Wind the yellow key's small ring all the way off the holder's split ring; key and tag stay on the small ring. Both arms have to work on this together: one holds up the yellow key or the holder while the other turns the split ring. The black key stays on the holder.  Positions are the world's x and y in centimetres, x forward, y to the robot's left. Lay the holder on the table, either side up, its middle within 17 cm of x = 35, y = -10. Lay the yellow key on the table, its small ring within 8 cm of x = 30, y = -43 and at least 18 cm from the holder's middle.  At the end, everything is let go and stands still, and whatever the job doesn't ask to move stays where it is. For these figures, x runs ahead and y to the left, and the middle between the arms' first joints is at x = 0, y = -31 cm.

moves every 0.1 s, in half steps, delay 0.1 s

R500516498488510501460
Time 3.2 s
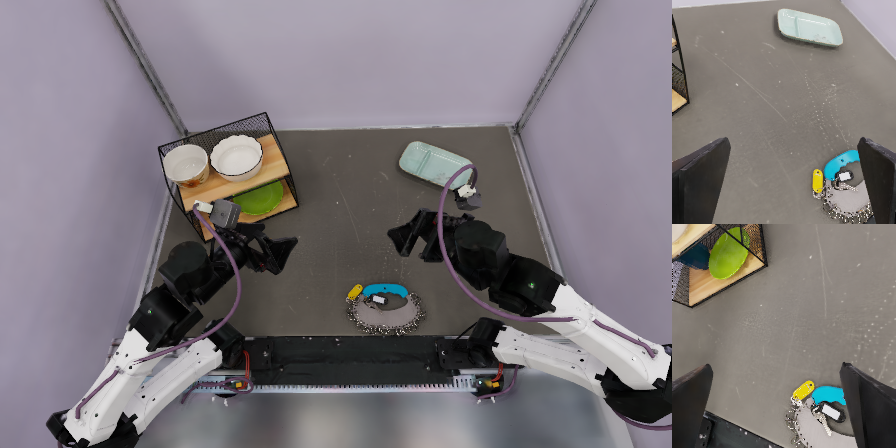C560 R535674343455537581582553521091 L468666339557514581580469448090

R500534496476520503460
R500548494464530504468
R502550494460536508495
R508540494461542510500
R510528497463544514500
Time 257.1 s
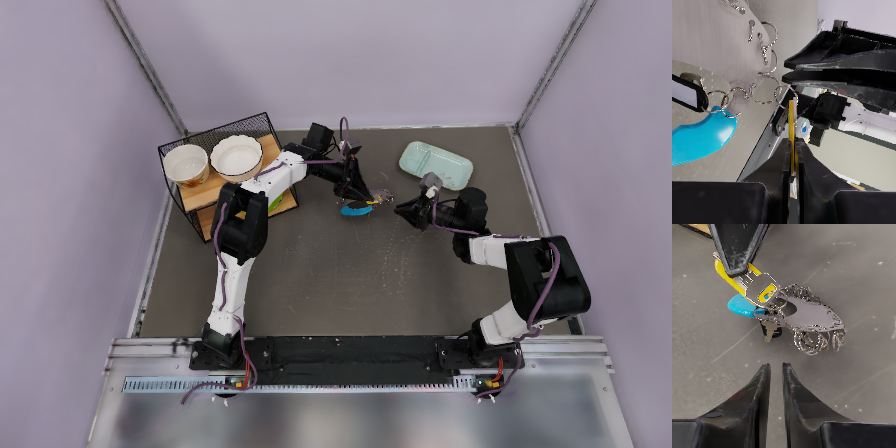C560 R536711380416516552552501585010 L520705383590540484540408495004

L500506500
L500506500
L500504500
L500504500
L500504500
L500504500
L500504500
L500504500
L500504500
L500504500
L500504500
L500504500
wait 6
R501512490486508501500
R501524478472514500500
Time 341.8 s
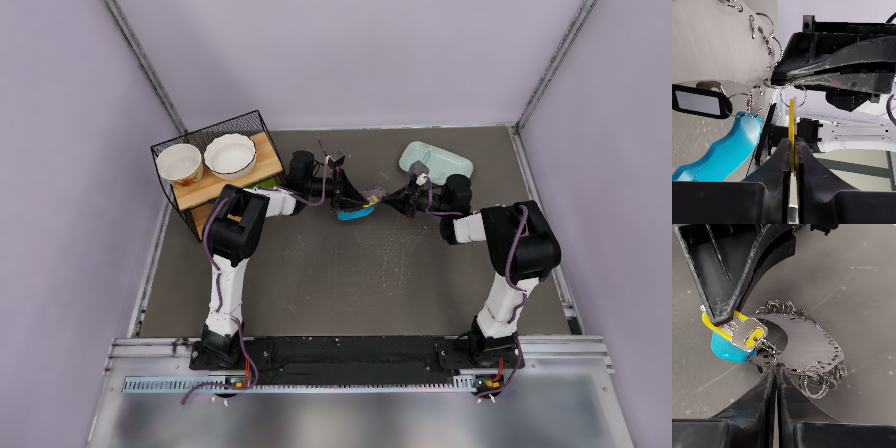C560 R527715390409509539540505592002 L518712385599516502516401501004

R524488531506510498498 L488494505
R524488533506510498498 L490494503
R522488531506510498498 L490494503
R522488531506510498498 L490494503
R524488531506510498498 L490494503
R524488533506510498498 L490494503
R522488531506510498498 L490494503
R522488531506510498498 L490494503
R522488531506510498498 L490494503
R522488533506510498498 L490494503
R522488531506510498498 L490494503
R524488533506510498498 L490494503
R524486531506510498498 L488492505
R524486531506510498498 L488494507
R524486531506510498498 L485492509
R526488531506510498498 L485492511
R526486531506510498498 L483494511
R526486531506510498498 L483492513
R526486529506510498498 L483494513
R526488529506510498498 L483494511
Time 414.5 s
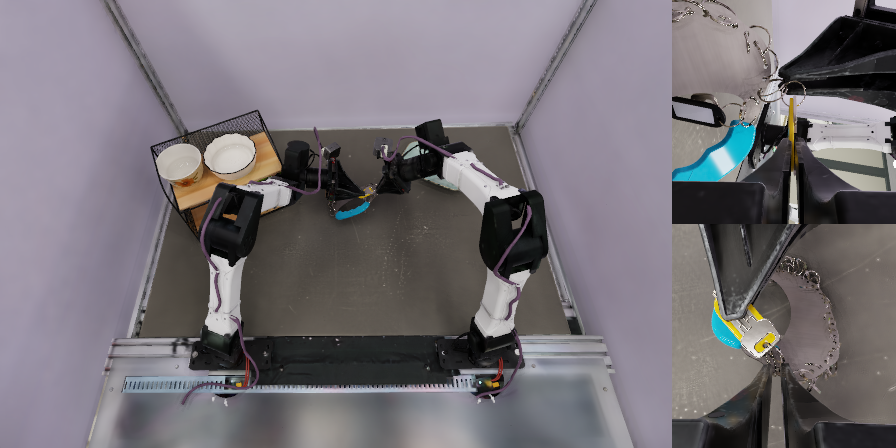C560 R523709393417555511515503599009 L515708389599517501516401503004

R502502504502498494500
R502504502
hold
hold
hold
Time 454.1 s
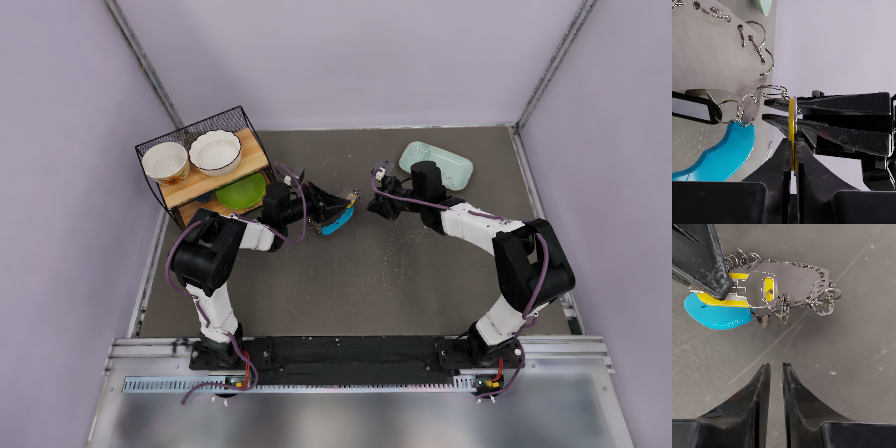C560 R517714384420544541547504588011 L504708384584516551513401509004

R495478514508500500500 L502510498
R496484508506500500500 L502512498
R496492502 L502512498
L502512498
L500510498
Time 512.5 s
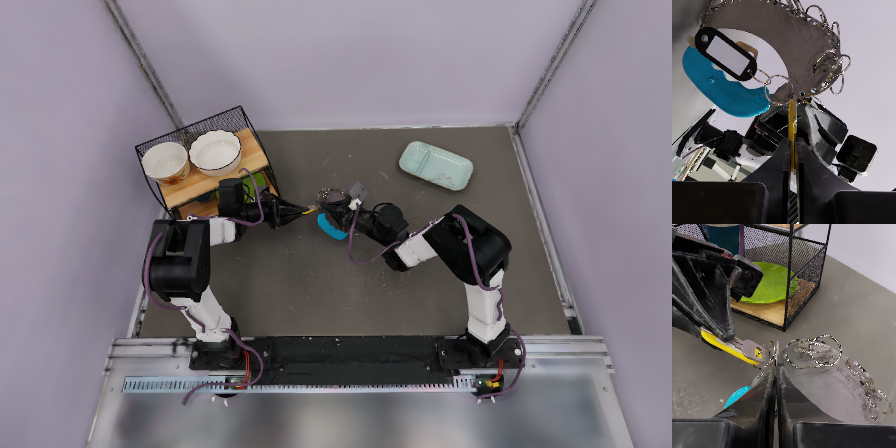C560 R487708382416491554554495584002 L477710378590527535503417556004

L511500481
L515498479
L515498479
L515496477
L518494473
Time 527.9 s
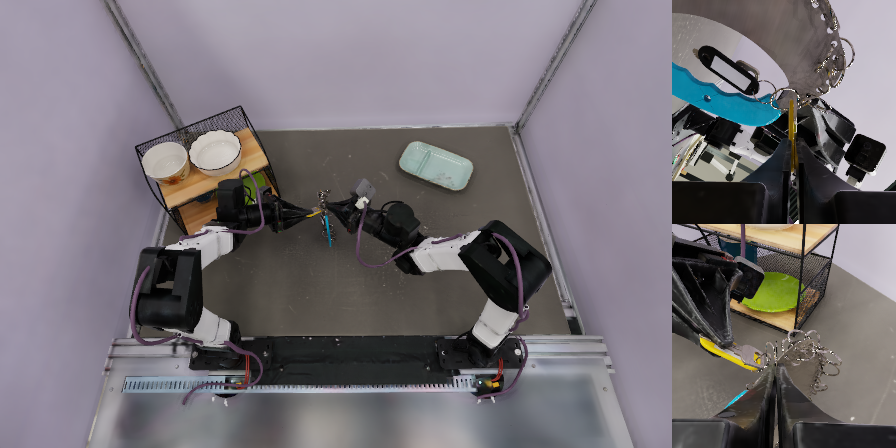C560 R491696374415493553553495585002 L481699369590527534504417555004

R500494500 L504508496
R500496500 L506508494
R500496500 L506508492
R500496500 L506508492
R500494502 L509508490
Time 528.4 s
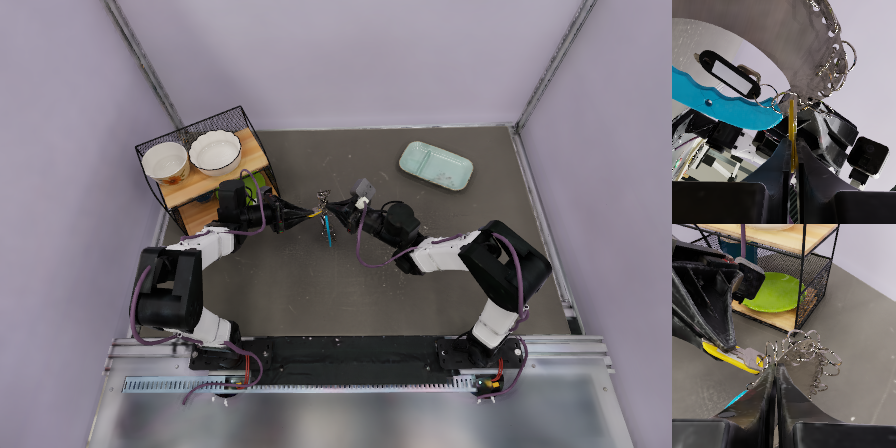C560 R491696374415493553553495585002 L482699370590527535504416554004

R500496500 L509508488
R500496502 L509508486
R500496500 L509510486
R500496502 L511510485
R500496502 L511510483494502500497
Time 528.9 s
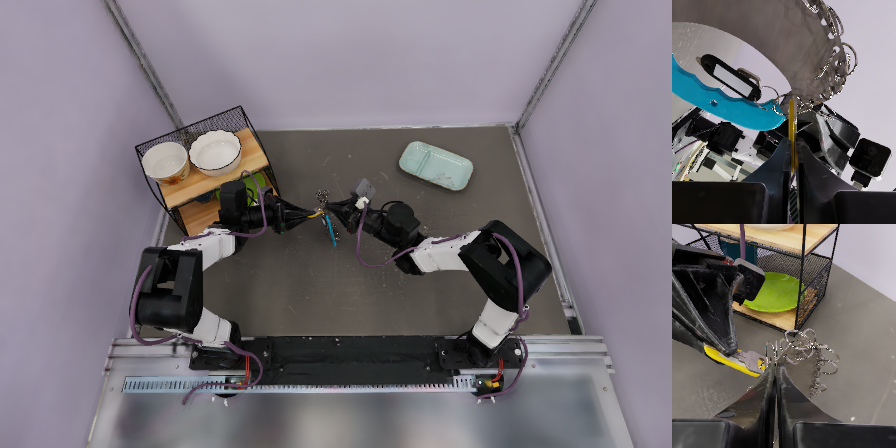C560 R491696374415493553553495585002 L482700370589527537503415553004

R500496500 L511510483494502500497
R500494500 L513510481494502500497
R500494500 L511510481494504500497
R500494500 L511508481494504500497
R500494500 L509508480492504500497
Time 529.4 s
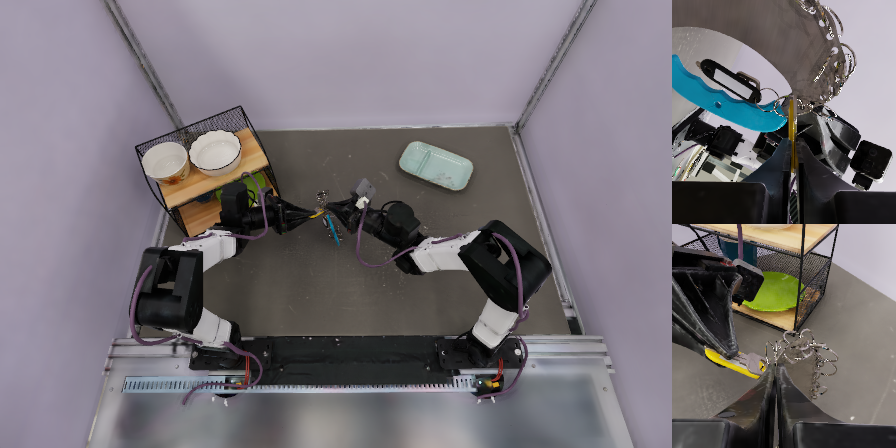C560 R491696374415493553553496584002 L483700370589527538503415553004

R500494500 L509508480492504500497
R500494500 L509510478492506500497
R500494500 L509508478494506500497
R498494500 L509508478492506500497
R500494500 L509510478492506500497
R500494500 L509508480494506500497
R500494500 L509508480492506500497
R500494500 L509508480494506500497
R500494500 L509510478492506500497
R500494500 L507504484494506500497
R500494500 L505498490494506500497
R498494500502498502499 L502494494494506500497
R498494500 L500490498494506500497
R498494500502496502499 L498490500494506498497
R498496500502490500499 L498492498496504498497
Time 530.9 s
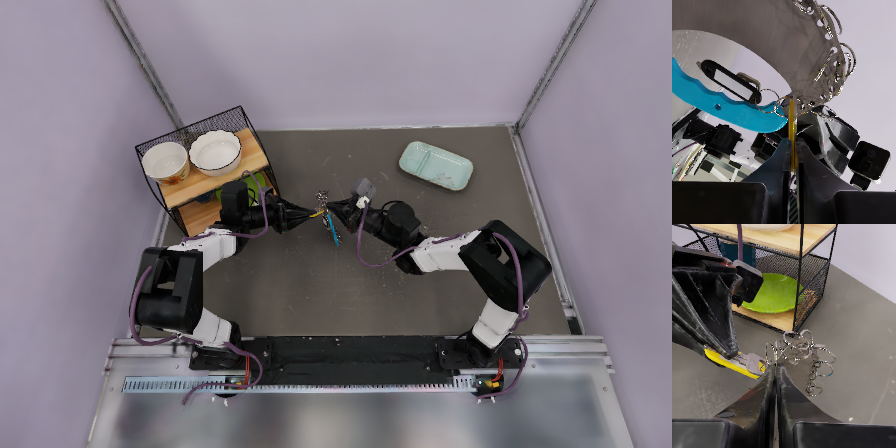C560 R491696374416492553554495584002 L483700370589527537503416554004

R496500498500482500499 L500494496496504498497
R496502498500476500499 L500498494496504500497
R494502500498470500499 L500498496
R494504500498466498499 L500500494
R492504498498462498499 L500502492
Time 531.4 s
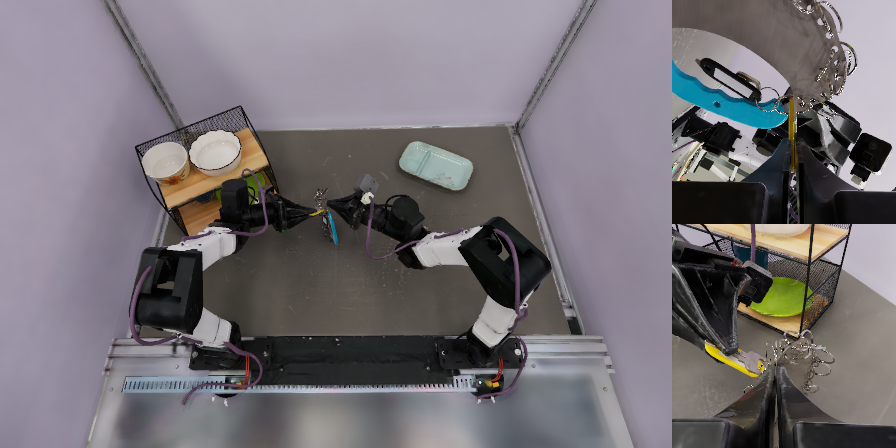C560 R491695375411491545545495589002 L483699370589527537503416554004

R492506496498460498499 L500504492
R492506496498458498499 L501504490496504500497
R492506496498460498499 L501504490496504500497
R492504494498462498499 L501504490496504500497
R494504494498466498499 L501504490496504500497
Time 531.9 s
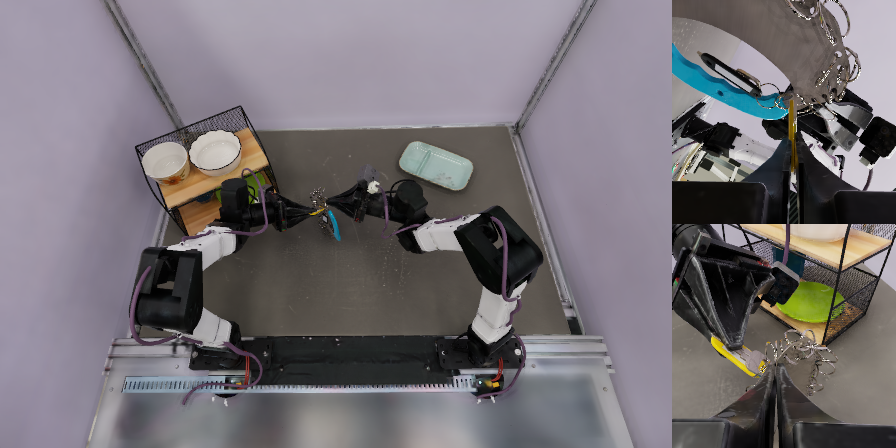C560 R491695376403491523524496597002 L483698371589527537503416554004

R494504494498470500499 L501504490496504500497
R496504494498478500499 L501504490496504500497
R496504494496484500499 L501504490496504500497
R496504494496490498499 L501504490496504500497
R494504496496494498499 L500504492496504500497
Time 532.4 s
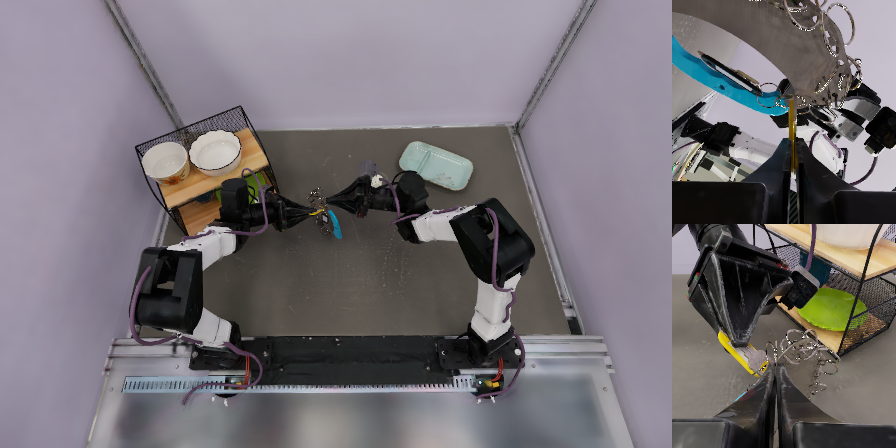C560 R491694376401490509509495599002 L483698370589527536503416554004

R494506496496496498499 L500504492
R494506498494498498499 L500506492
R494506498494498498499 L500506492
R496506498494498498499 L500506492
R496506498 L500506494
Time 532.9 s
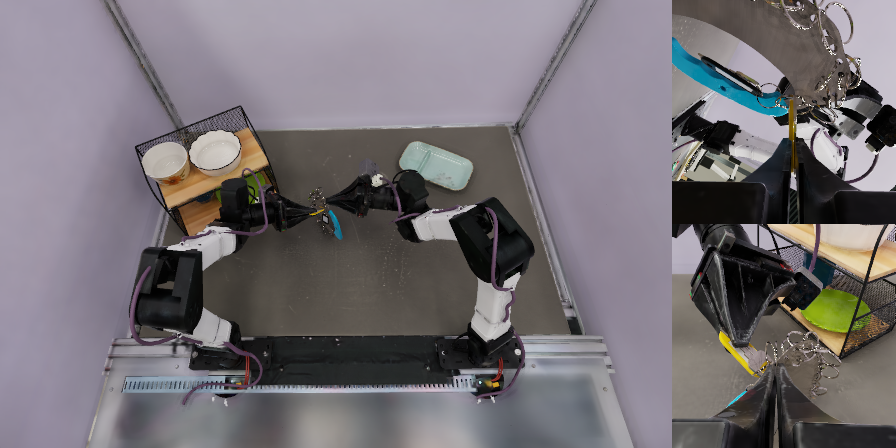C560 R490694376401490508508495600002 L483698370589526536503416554004

R496506498 L500506494
R498506498 L500506494
R498506498 L500506494
R498506496 L500506494
R498506496 L500506494
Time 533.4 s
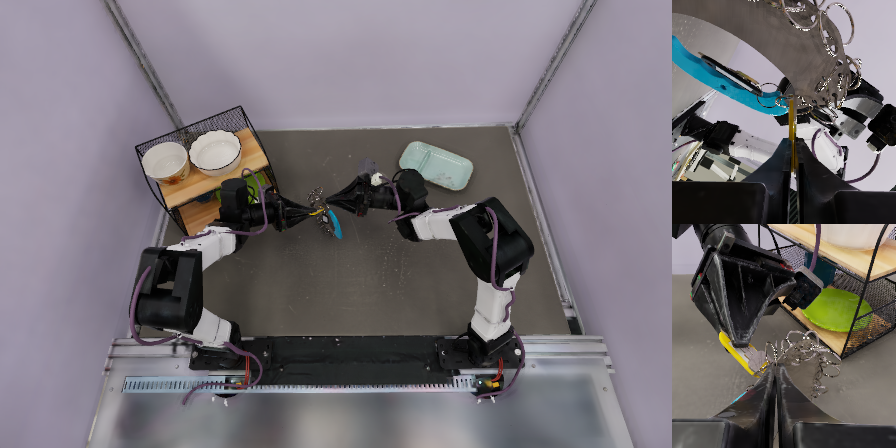C560 R490694376401490508508496600002 L483698370589526536503416554004

R498506496 L500496494
R498506496 L500486494
R498506496 L500478494
R498506496 L502468494
R498506498 L504470496
R500506498 L506472498
R500508498 L508482498
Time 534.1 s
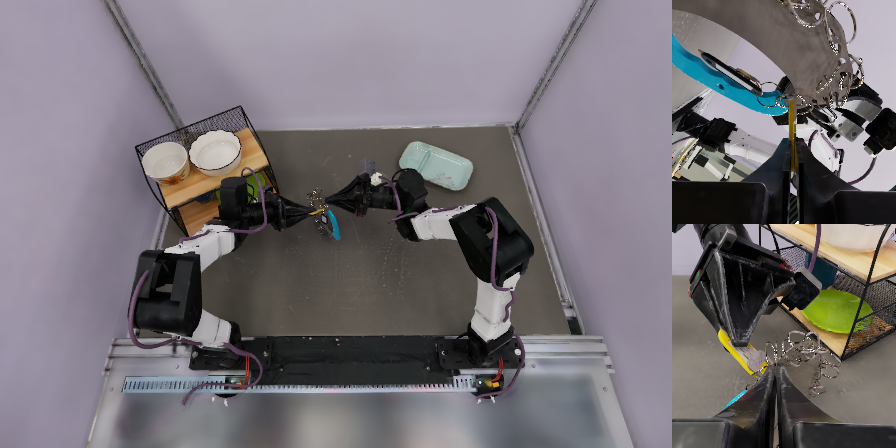C560 R490694376401490507508496600002 L483697370589529536504418558004

R502508498 L510488499506504498497
R502508498 L514492499506504498497
R502508498 L516498499506502498497
R500508498 L520500499506502498497
R500508498 L520502499
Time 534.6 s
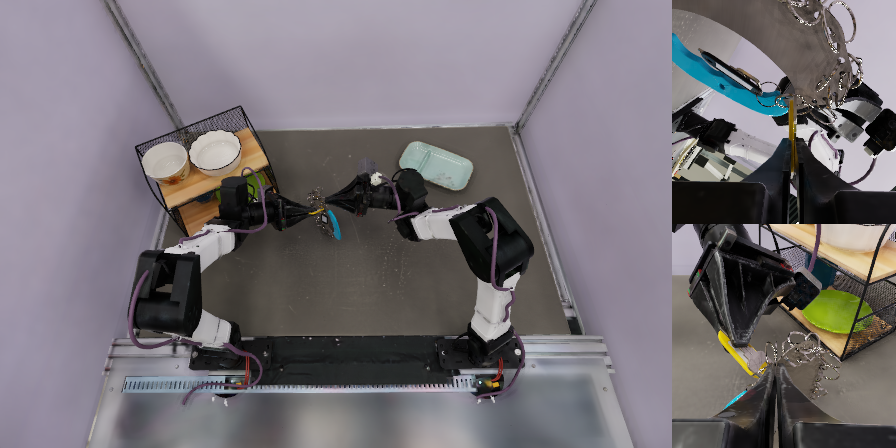C560 R490694376401490507508496600002 L483697370589529536504418557004

R500508498 L520502499
R500506498 L520502499
R502506498 L520502497
R500506496 L522504495
R500504496 L520502495
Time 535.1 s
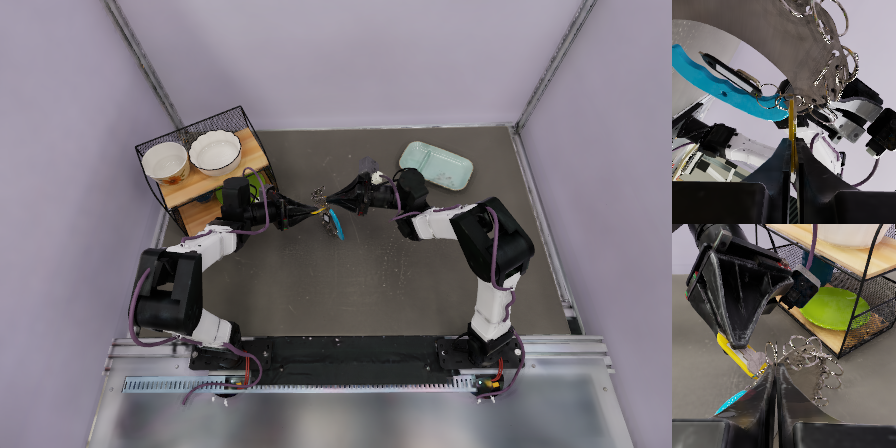C560 R491694377401490509509497600002 L484698371588528537503417556004

R498504494 L518502493498506498497
R498504494 L519502491498506498497
R498504492 L517502491498506498497
R498502494 L517500491498506498497
R498502494 L517500491498506498497
R498502494 L517500491500506498497
R498502494 L517500491500506498497
R498502494 L517500491500506498497
R498500494 L516498493500506498497
R498498496 L514496493500506498497
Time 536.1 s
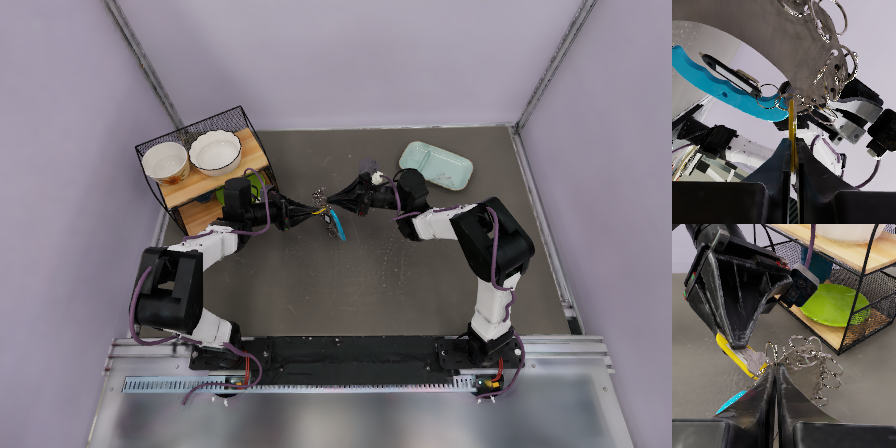C560 R491695377401491509510498600002 L485699371588529537503417556004

R496496496 L514496493500506496497
R496496496 L514494493500506496497
R496496496 L514494493500506496497
R496496496 L514494493502506498497
R496496496 L514496493502506498497
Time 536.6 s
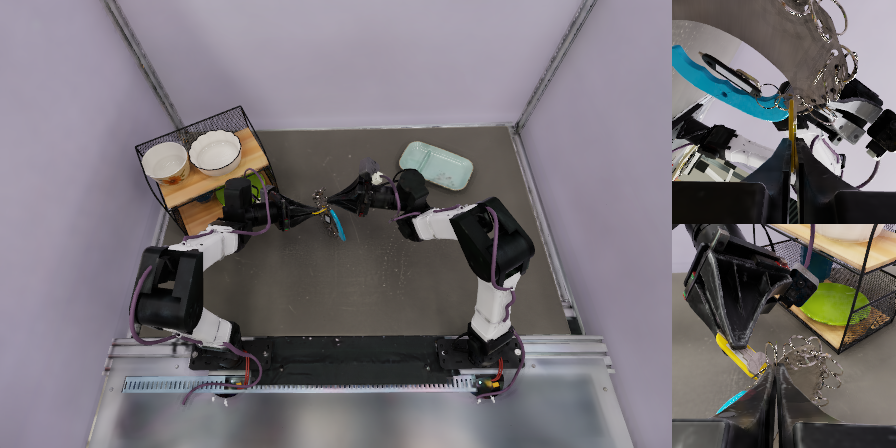C560 R491695377401491510510498599002 L485699371588529537503418557004

R496496496 L514494493502506498497
R496496496 L514494493502506498497
R496496496 L514496493502506498497
R496496496 L514494493502506498497
R496496496 L514494493502506498497
R496496496 L514494493502506498497
R496496496 L514494493502506498497
R496496496 L514494493502506498497
R496496496 L514494493502506498497
R496496496 L514494493502506498497
R496496496 L514494493502506498497
R496496496 L514494493502506498497
R496496496 L514494493502506498497
R496496496 L514494493502506498497
R496496496 L514494493502506498497
R496496496 L514494493502506498497
R496496496 L514494493502506498497
R496496496 L514494493502506498497
R496496496 L514494493502506498497
R496496496 L514494493502506498497
R496496496 L514494493502506498497
R496496496 L514494493502506498497
R496496496 L514494493502506498497
R496496496 L514494493502506498497
R496494496 L514494493502506498497
R496496496 L514494493502506498497
R496496496 L514494493502506496497
R496496496 L514494493502506496497
R496494496 L514494493502506498497
R496496496 L514494493502506498497
R496496496 L514494493502506498497
R496496496 L514494493502506498497
R496496496 L514494493502506498497
R496496496 L512494493502506498497
R496494496 L512494493502506498497
R496496496 L514494493502506498497
R496496496 L514494493502506498497
R496496496 L512494493502506498497
R496494496 L512494493502506498497
R496496496 L514494493502506498497
R496496496 L514494493502506498497
R496496496 L514494493502506498497
R496496496 L512494493502506498497
R496496496 L512494493502506498497
R496496496 L514494493502506498497
R496496496 L514494493502506498497
R498496496 L512494493502506498497
R498496496 L512494493502506498497
R496496496 L512494493502506498497
R496496496 L514484495502506498497
R496496496 L514474495502506498497
R498496496 L514464497502506498497
R498496496 L514454499502506496497
R498496496 L514456499504506496497
R498496496 L514458499508506496497
R498498496 L514464499508506496497
R496498496 L514470499510506497497
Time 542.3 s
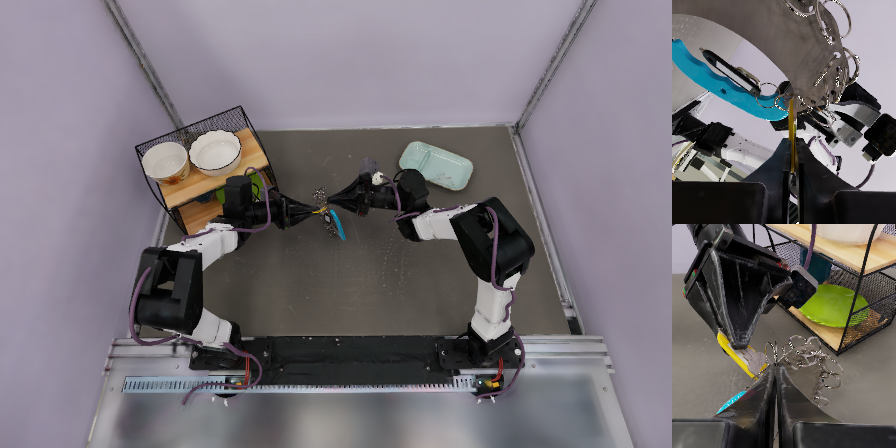C560 R491695377401490510510497599002 L485698371588531536504420560004

R498498496 L514476499510506497497
R498498496 L514480499510506497497
R498500496 L514480499510506497497
R498500496 L514486497510506497497
R498498496 L514490497510506497497
R498498496 L514492497510506497497
R496498496 L514492497510506497497
R498500496 L514492497508506496497
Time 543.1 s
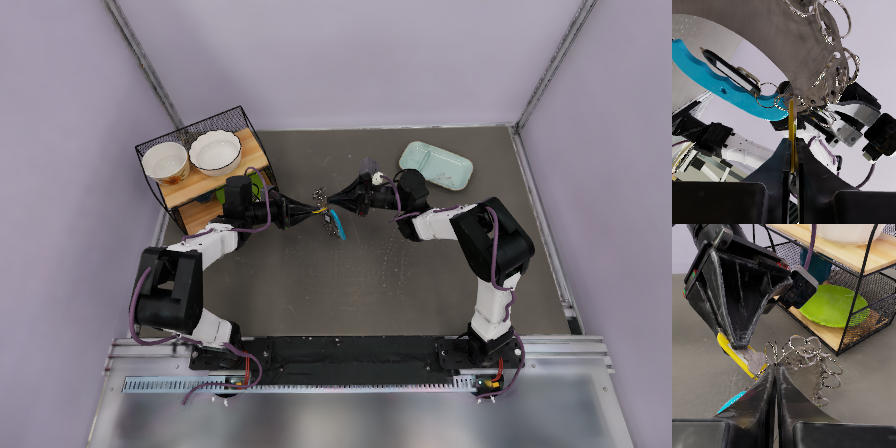C560 R491695377401490510510497599002 L485698371588531536504419559004

R498500496 L514492495508506496497
R498500496 L514492495508506496497
R496500496 L512492495506506496497
R496500496 L514492495506506496497
R498500496 L514492495506506496497
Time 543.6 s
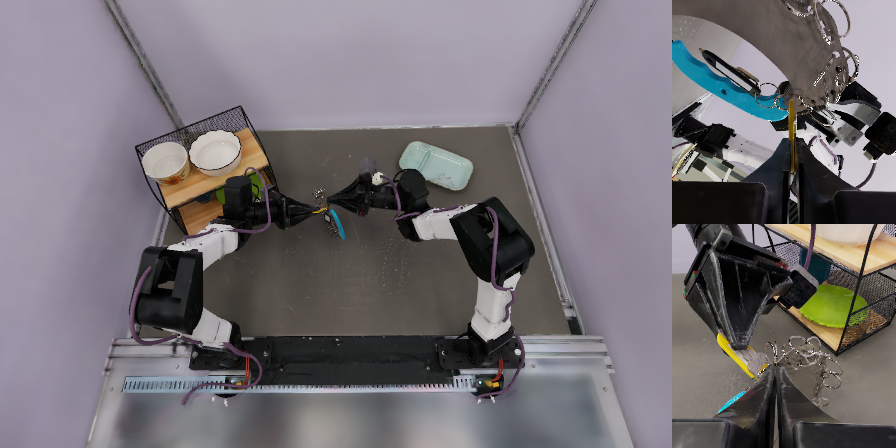C560 R491695377401490510510497599002 L485698371588530537503419558004

R498500496 L512492495506506496497
R498500496 L514492495504506496497
R498500496 L514492495504506496497
R496500496 L514492495504506496497
R496500496 L512492495504506496497
R498500496 L512490495504506496497
R498500496 L506484494504506496497
R496500496 L500476494504506496497
R496500496 L496466494504506496497
R498500496 L490456491504506496497
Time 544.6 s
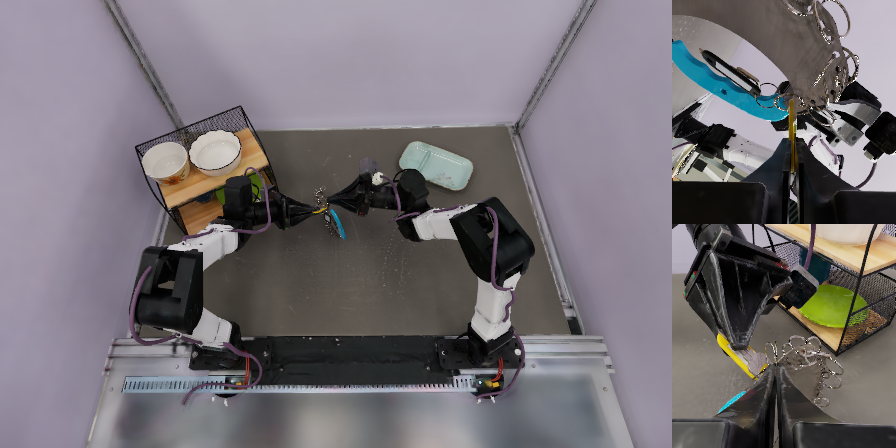C560 R491695377401490510510497599002 L485698371588530537503418558004

R498500496 L486448491506506496497
L484446493508506496497
R502502504 L486448497512504497497
R504504506 L490452499514506495497
R506506508 L494456500516506495497
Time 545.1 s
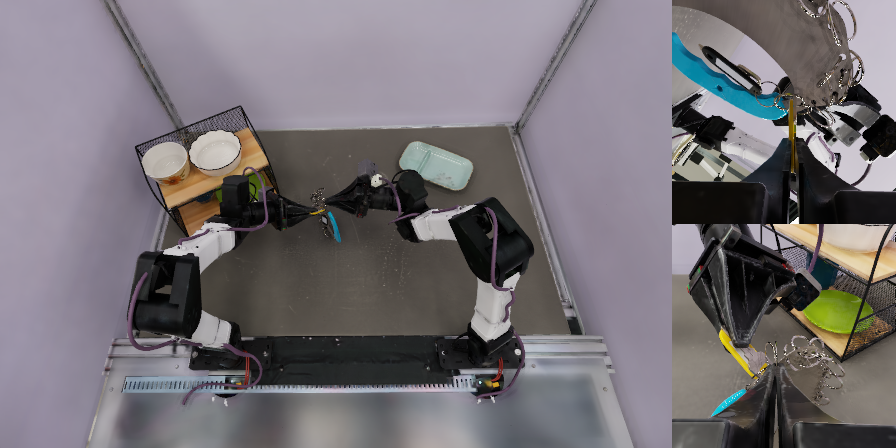C560 R490694375401489507507495600002 L484697370588532534505421562004

R505504510 L494460502516504495497
R505504510 L496466504516504495497
R505504510 L498472504516504495497
R504504508 L498472504516504495497
R502504506 L498476504516504495497
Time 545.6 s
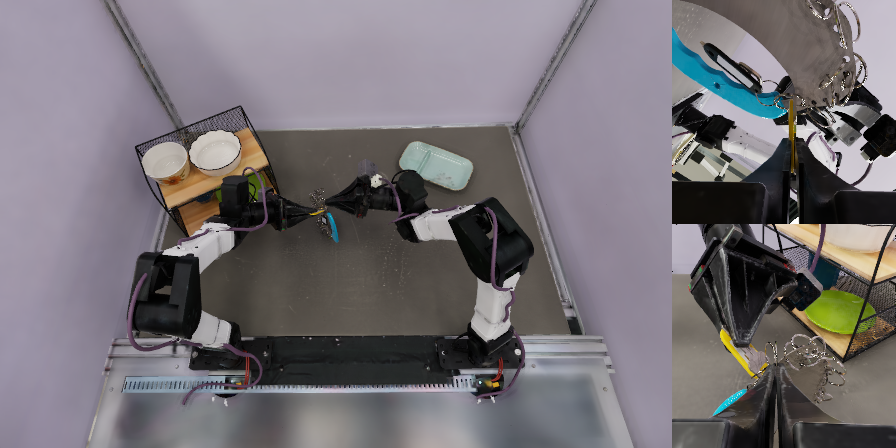C560 R490694375401490506507495600002 L483697369588532534505421562004

R502504506 L498480504516504495497
R502504506 L498480504516504495497
R502502506 L498480504516504495497
R502500506 L498478504516504495497
R502498504 L498476504516504495497
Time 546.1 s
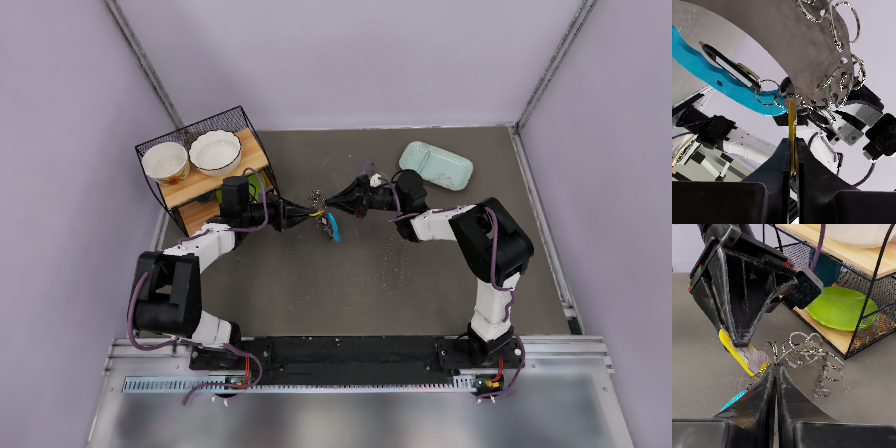C560 R490695375401491506507497600002 L483698369588532534505421561004

R502498504 L498476504514504495497
R502498504 L498476504514504495497
R502498504 L498476504514504495497
L498478502512504495497
L500482502508504494497
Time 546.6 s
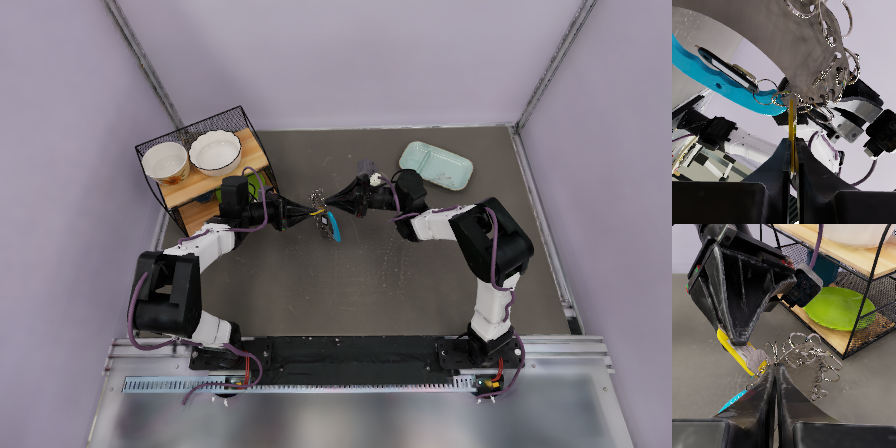C560 R490695376401490507508497600002 L483697370589530535505419559004

L500486500506502496497
R502504498 L502490498
R502504496 L502492498
R502504496 L502492498
R502506496 L502492498
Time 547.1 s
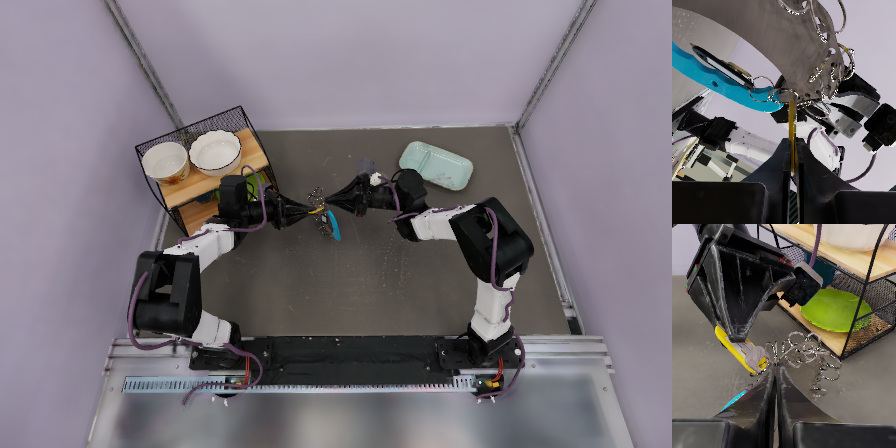C560 R490694376401490508509496600002 L483696370589528535504417556004

R502506496 L502494498
R502506496 L502494498
R500506496 L502496498
R500506496 L500496498
R500506496 L500496498
R500506496 L500496498
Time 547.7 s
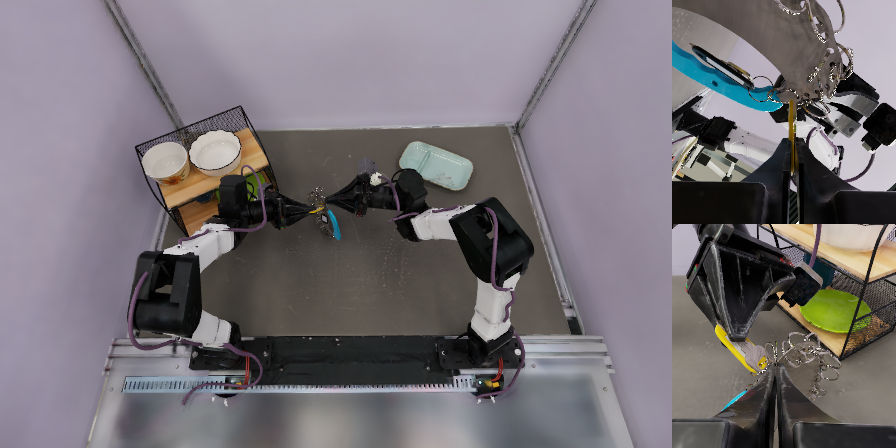C560 R490694376401490508508496600002 L483696370589528535504417556004

R500506496 L500496498
R500506496
R500506496
R500506498
R500506498
R500506498
R500506498
R500506498
R500506498
R500504498
R500504498
R500502496 L500494498
R502498496498500502499 L502490498
R502490494500502504499 L502482496502502500497
R502482494500502506499 L502476496
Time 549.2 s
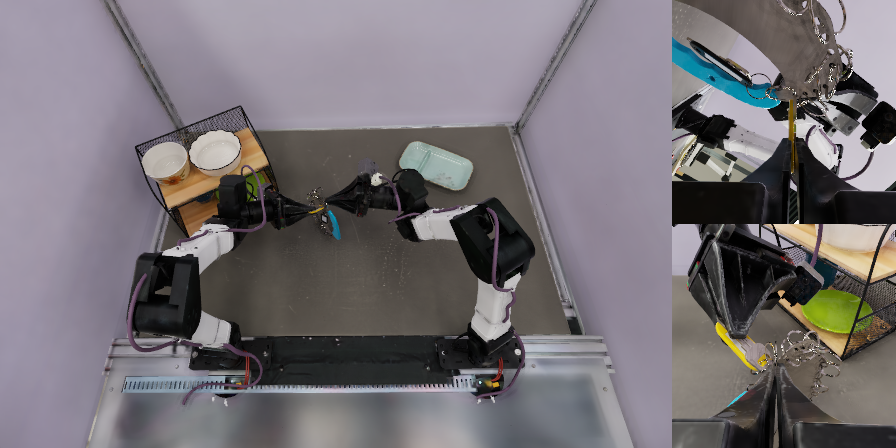C560 R490694375401490507508496600002 L483695369590528535504417556004

R504470492502504508499 L502464496506500498497
R504456492501506512499 L502454496508500496497
R507442490503510516499 L504442496510500497497
R507432488503510520499 L506434496510500497497
R507420486505512524499 L508426494510500497497
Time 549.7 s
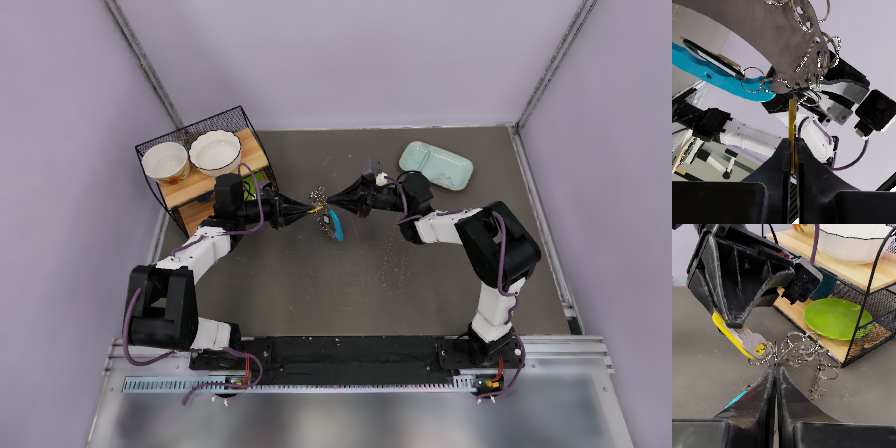C560 R492689373401486509510497599002 L483688367590525535503415553004

R505406482506512528499 L508424494508500496497
R507394480508514532499 L508422492506498496497
R509390480508516534499 L511418491506498496497
R511390481508516534499 L511418491506496496497
R511388481508518534499 L510416493506496496497
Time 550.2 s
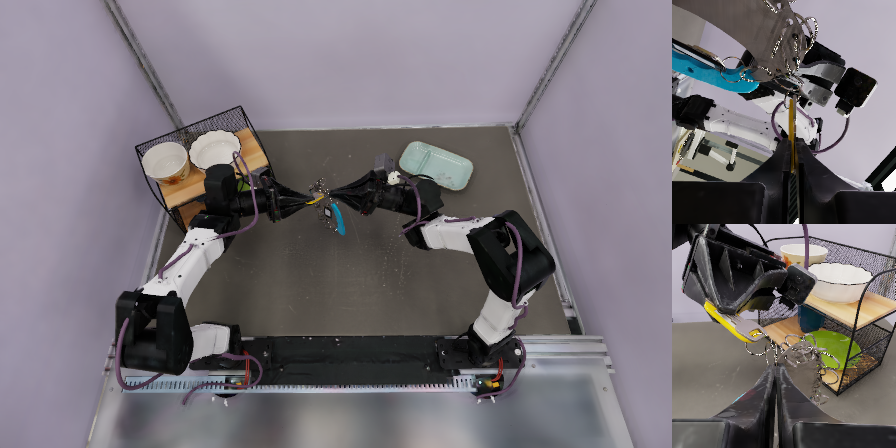C560 R494674369405472515516496599002 L485670362593517534500410543004

R513388481506518534499 L510418495506496496497
R513388483506518536499 L510418497506494496497
R515390481506518536499 L512420497504494496497
R515392481506518536499 L510420497504492496497
R517392483506518536499 L510420499504492496497
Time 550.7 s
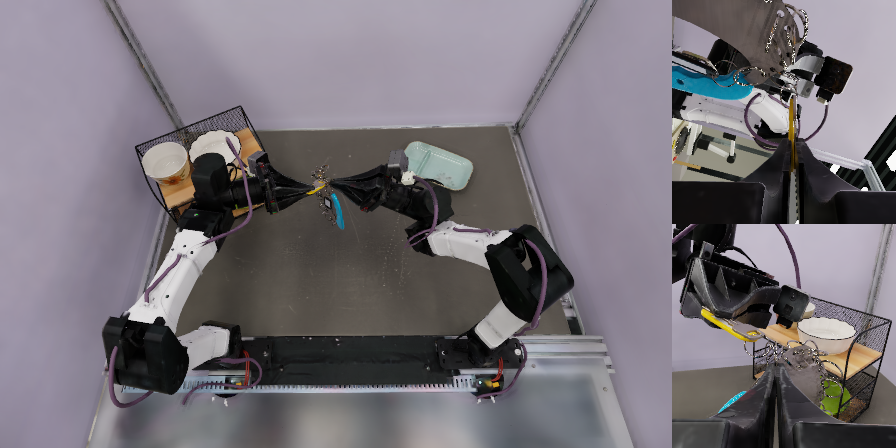C560 R495658365412457519523495597002 L486654358594510533498407535004

R517392485506518536499 L512420501504490496497
R519392485506518536499 L512420503504488496497
R519390487506518536499 L512420505504488496497
R519386487508520536499 L510416507506486496497
R519380489510520537499 L510414507508486496497
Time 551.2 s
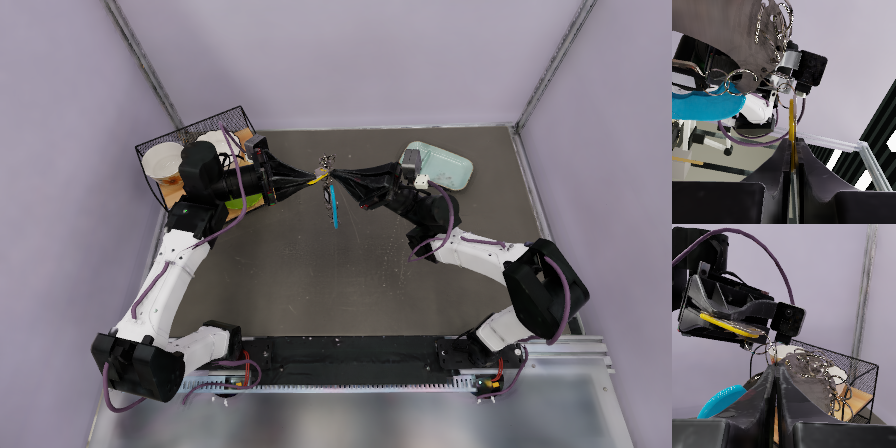C560 R497643359421443522530496595002 L488638352595504530495404529004

R519378489512520537499 L510412507508484494497
R521378489512522535499 L510414509508484494497
R521382489512522535499 L509414511506484494497
R523382489510522535499 L509414513506484494497
R522384493510522535499 L511416515504484494497
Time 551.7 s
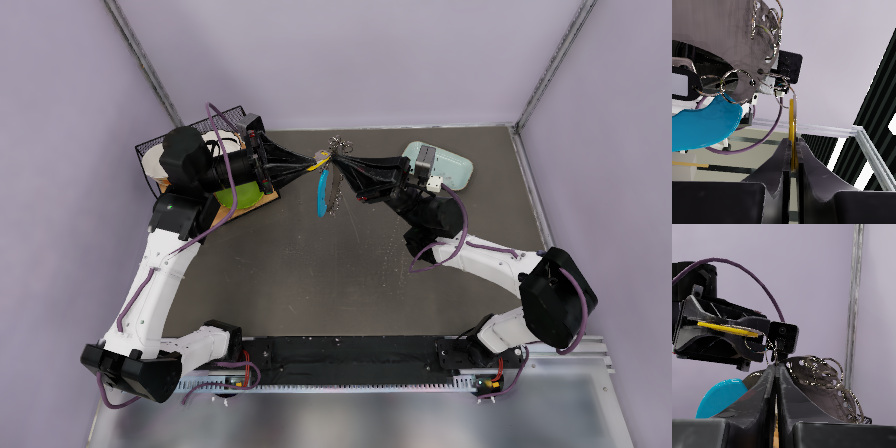C560 R499625354433429522536495593002 L490620347595497530491402519004

R522390495508524532499 L515420521504484494497
R522394495508524531499 L515424525502484494497
R522396495508524531499 L515424525502484494497
R520398495508522531499 L515426525502482494497
R518402497506522528499 L515428527502482494497
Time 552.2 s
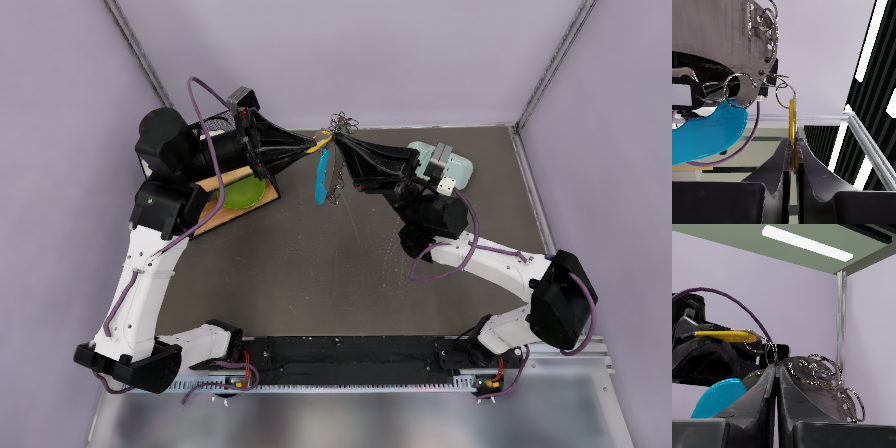C560 R501606349448417519544494590002 L492602341595490529487401510004

R514416501505520524499 L514434529500482496497
R506428506503520522499 L514442535498482496497
R501442512501518518499 L514454539498480498497
R499450514499516516499 L512462539498480498497
R499460514499514514499 L510470541498480498497
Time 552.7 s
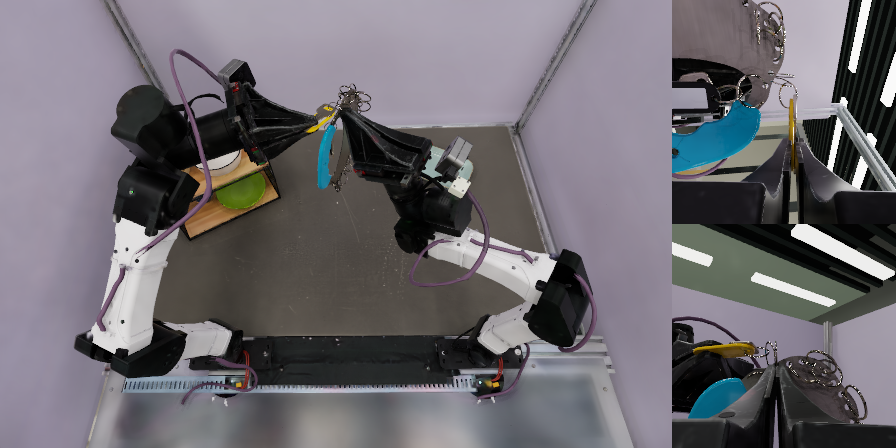C560 R504591344462409515550494586002 L493588338595486528484401505004

R499466514497514512499 L510476541498482498497
R497474518495512510499 L510484543498482498497
R497478518496510508499 L510488543498482498497
R495484518496510508499 L508494544498482498497
R495488518494508506499 L508496544498482500497
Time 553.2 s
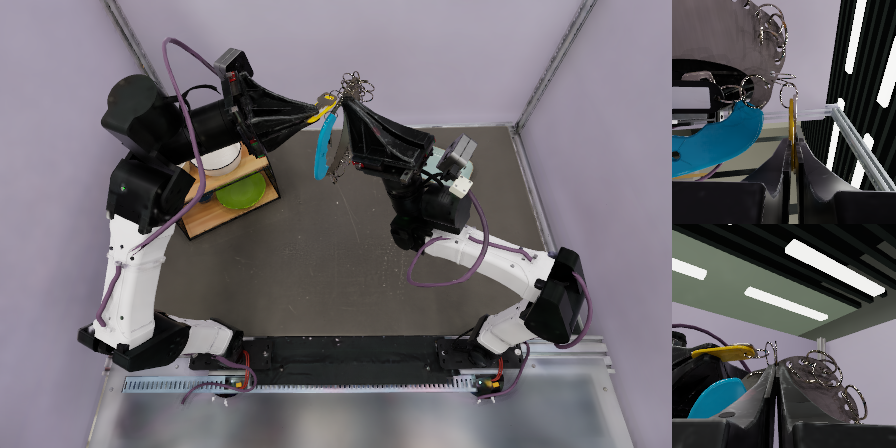C560 R505585343467407514553494584002 L494583337594484529482402504004

R493492520494508506499 L508498544498484500497
R495494518494506504499 L508498544498484500497
R493494518494506504499 L508500542500484500497
R493494518494506504499 L508502542500484500497
R493496516496506504499 L506502538500486500497
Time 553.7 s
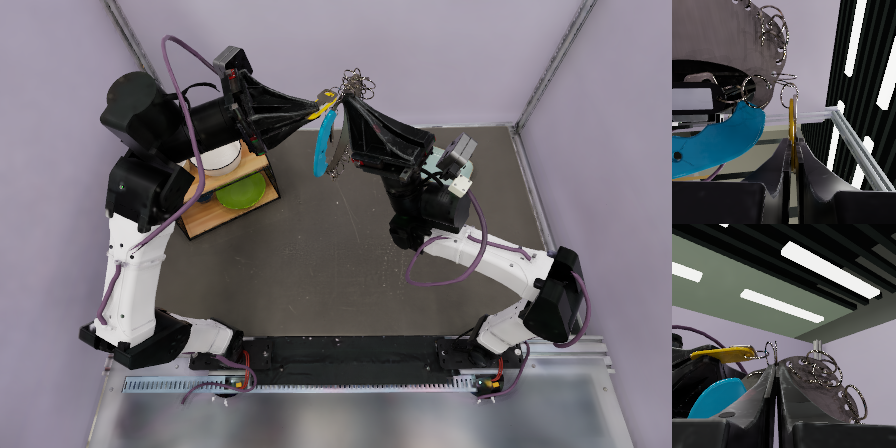C560 R505585344469406515555495583002 L494583338594485531483402504004

R493498510 L504504532498488500497
R494500504 L501502522498490498497
R494500498 L501502514498494498497
R494500494 L499502510
R494500492502496496499 L500502506
